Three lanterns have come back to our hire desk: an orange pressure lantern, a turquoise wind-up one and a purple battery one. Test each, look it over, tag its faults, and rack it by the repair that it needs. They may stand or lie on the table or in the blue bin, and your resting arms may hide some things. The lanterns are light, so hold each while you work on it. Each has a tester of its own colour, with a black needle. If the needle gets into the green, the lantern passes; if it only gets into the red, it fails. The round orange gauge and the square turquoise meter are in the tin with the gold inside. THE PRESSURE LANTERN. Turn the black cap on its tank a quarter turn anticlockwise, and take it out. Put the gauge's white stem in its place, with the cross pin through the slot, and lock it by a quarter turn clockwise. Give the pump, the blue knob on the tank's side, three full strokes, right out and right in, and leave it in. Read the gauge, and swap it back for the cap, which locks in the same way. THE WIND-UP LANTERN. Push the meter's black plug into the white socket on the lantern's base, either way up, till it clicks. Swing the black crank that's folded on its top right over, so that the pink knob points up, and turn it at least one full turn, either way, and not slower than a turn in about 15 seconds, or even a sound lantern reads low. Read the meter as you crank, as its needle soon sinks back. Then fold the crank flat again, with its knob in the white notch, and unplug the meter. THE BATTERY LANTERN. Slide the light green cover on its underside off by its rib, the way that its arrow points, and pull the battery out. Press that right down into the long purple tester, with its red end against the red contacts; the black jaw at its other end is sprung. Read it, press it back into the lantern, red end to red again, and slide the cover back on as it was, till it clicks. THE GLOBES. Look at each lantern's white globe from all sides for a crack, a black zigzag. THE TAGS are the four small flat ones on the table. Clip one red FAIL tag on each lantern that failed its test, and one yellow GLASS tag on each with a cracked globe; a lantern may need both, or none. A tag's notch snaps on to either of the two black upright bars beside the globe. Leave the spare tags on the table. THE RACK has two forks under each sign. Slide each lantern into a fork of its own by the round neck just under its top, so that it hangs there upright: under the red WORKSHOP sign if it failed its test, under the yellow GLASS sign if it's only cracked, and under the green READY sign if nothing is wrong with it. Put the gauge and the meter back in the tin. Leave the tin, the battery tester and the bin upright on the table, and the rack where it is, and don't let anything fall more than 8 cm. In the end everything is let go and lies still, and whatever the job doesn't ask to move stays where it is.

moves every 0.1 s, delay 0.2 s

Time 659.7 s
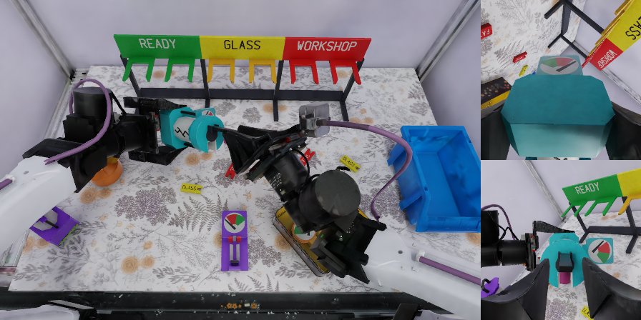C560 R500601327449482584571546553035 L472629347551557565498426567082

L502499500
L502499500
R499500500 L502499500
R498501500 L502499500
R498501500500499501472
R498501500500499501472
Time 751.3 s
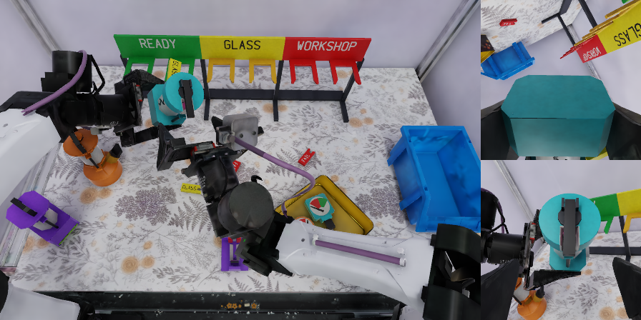C560 R480600330469474591585535539097 L468620353564561547484450585082

R501493500501501503500
R500494500
R500496500
R499496500
R499497500
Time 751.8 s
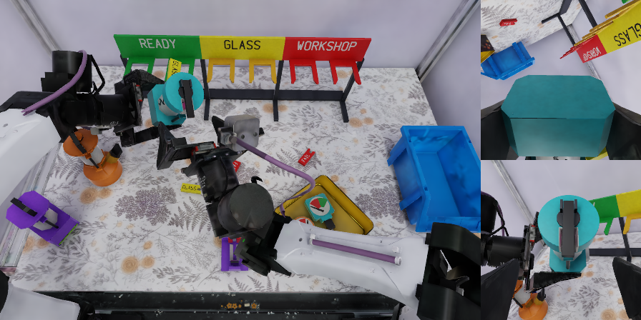C560 R481600330470473591585536539097 L468620353564561547484450585082

R498497500
R498497500
R499497500
R499498500
hold
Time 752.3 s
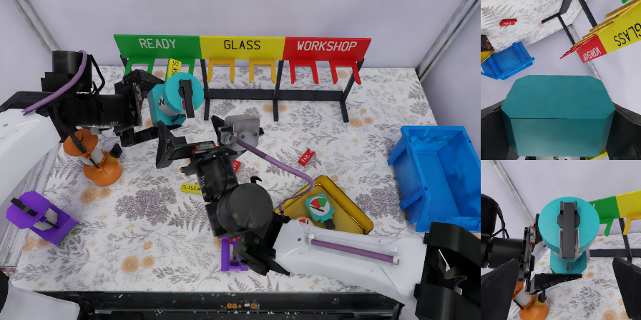C560 R480599330471472592585537538097 L468620353564561547484450585082

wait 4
R503499503
R505497507
R503495512
R500493517500500499500
R497491522
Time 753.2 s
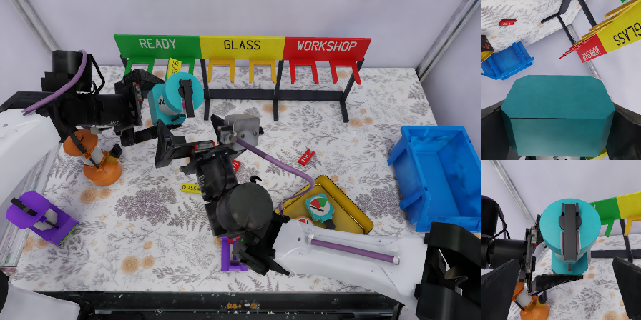C560 R480599331471472592585537538097 L468620353564560548484450585082

R495495523
R493501521
R494505515499498497500
R494504512499498498500
R496502511
